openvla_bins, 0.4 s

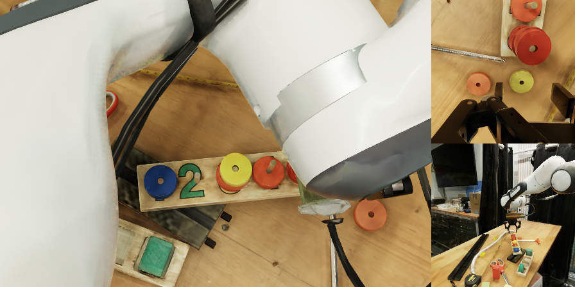R 151 7 625, -1 28 96, -16 -95 28, 53. Camera 677, 0 -27 -96

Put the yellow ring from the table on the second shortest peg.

130 130 136 129 128 128 170
